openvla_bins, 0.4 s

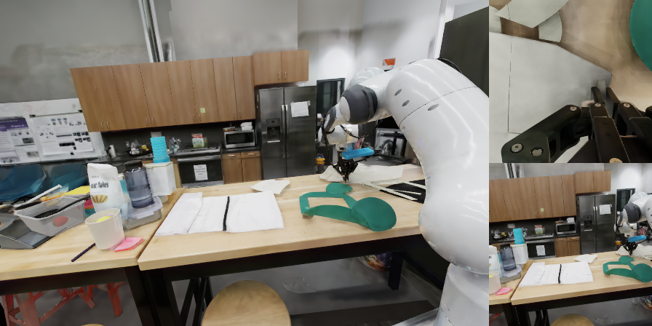R 559 85 965, 17 95 25, -98 19 -3, 9. Camera 411, -9 -96 -25

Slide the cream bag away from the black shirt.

128 128 128 128 128 128 61
